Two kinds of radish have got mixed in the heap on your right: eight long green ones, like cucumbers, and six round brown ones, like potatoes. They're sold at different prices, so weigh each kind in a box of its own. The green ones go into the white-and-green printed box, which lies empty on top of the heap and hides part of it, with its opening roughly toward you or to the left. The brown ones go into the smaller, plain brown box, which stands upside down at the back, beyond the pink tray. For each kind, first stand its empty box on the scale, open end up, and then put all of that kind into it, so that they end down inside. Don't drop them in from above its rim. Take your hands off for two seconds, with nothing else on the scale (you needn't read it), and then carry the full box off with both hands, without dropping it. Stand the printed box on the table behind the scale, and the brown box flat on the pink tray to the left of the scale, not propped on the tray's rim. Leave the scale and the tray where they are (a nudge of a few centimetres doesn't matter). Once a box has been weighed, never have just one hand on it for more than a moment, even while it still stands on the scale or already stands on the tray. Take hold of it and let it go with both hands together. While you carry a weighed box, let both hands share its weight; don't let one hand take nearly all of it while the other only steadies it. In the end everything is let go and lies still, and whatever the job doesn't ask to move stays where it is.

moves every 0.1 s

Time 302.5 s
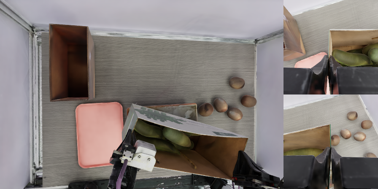C599 R600618205530542586595498468003 L515623223528550582595500467003

R502498503503503499497 L502486508507500498497
R502500502502502499497 L501488507506500498497
R502501501 L502490506505500498497
R502502501 L502490505504500498497
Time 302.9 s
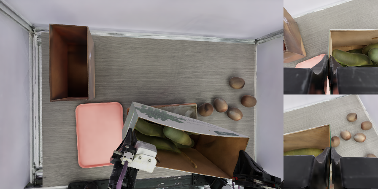C599 R600618205530540586595498467003 L515622223528548583595501467003

R501502501 L502491505504500498497
R502502501 L503491505504500498497
R497501508500499500497 L501491508504499498497
R492500516500497502497 L500490511504497498497
R487495529502493503497 L498490516504495498497
R482493539503488504497 L497491521504494498497
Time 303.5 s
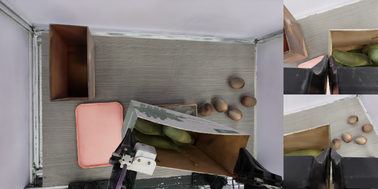C599 R600617208529539587595499468004 L514619224526546585595502470003

R481493547502486504497 L496495526502493498497
R480491550502484504496 L497498531501492498497
R481489552503483504496 L498499533500492497497
R480489555504483504496 L496500534500491498497
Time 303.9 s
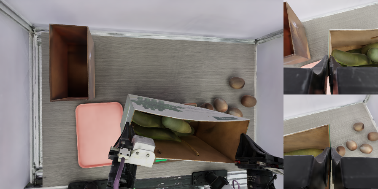C599 R599616220523538589597501474004 L513618230521545587597502476003

R478489558504482504496 L494500534500491498497
R476487559505482504496 L492499534500490498497
R476484559505482504496 L492499534501490498497
R476480558506481504496 L492497533501490497497
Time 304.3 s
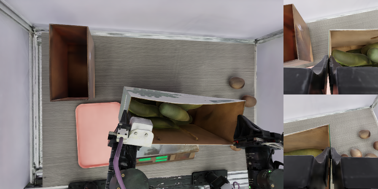C599 R598618235518540590598500481004 L511618238514547587598503483003

R478476557507482504496 L493496534502491497497
R479474556508482504496 L494495536502492497497
R479474557508483504496 L495496538502493497497
R479475557508483504496 L495497540502493497497
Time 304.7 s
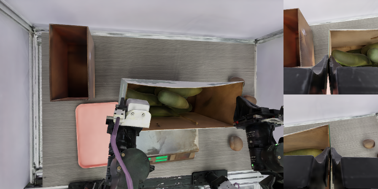C599 R596617249513540591599500486004 L509618247508546588599503489003

R479475556508484505496 L495497541502494497497
R480475554508484505496 L496497541502495497497
R481477551510485506496 L497500542503496497497
R482478548513486506496 L499502542504497496497
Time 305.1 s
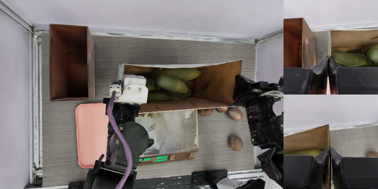C599 R595617265510539592599500489004 L507617259504545589600503494003

R483486538513488507496 L501511536505498496497
R483489532513488507496 L502517531506499495497
R483496527513488507496 L501525525506499495497
R483501524514488507496 L501530521506499495497
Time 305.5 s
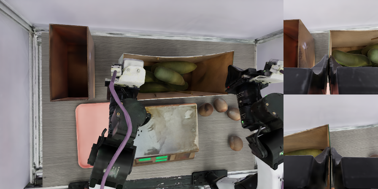C599 R595628273511541590599499488005 L508629268503547588600504494003

R482498516514487507496 L499524511506499496497
R482484508516487508495 L499512504508500495497
R483465503519487510495 L498496499511500494497
R484451502521487511495 L498485498513500494497
